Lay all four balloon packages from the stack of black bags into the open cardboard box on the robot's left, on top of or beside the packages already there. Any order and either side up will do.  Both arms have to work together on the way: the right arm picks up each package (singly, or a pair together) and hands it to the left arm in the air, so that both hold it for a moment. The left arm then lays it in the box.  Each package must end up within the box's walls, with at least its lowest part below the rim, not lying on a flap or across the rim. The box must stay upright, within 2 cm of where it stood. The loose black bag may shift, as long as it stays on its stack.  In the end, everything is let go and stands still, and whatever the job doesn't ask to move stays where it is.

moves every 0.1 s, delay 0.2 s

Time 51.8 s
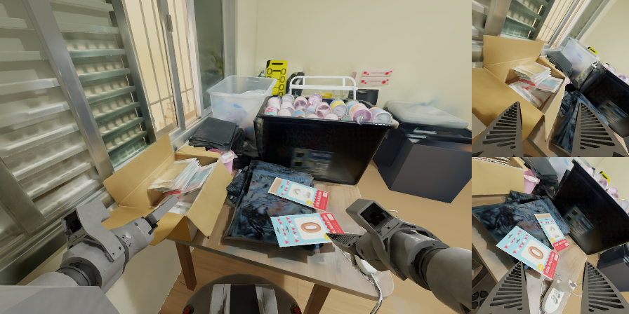C530 R575601340510556582574440532107e628551223 L450594348510538592582444513101e391543203 E500530

R504512499503498492495 L509492507501500492493e503510501
R505512500503498491495 L511494507500500491493
R506510503505498490500e488523491 L512493508500501490500
R507506504505499491500e490518492 L509494507500500492500
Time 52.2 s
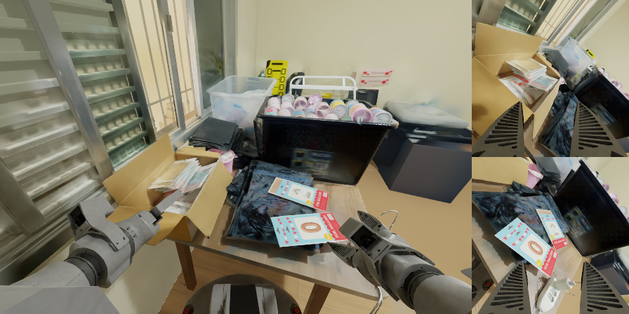C530 R576608338514552584565431532102e627552222 L454592351515536592574435514093e391546205 E500530

R507508502504500492495 L508494507500500493493
R507508504505499490495 L510494508500500491493
R507509504505498489500 L510494509500500490500
R506506505504499491500 L508494507500500492500
